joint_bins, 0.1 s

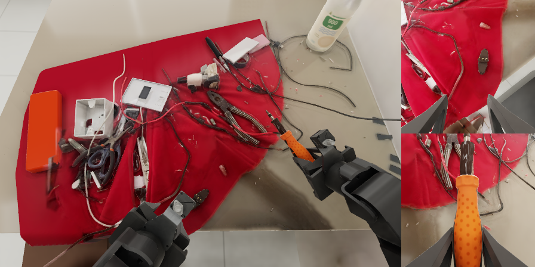R joints -22 9 22 -92 -8 13 63, 516 -78 92, 66 26 -71, 54 -81 21, 32. L joints 17 -47 -32 119 38 3 -68, 388 218 133, 54 -22 -81, -60 -78 -19, 47. Camera 347 174 568, 43 -4 -90, -2 -100 4

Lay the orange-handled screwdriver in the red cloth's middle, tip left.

124 128 134 133 127 137 120 0 128 128 128 128 128 128 128 123
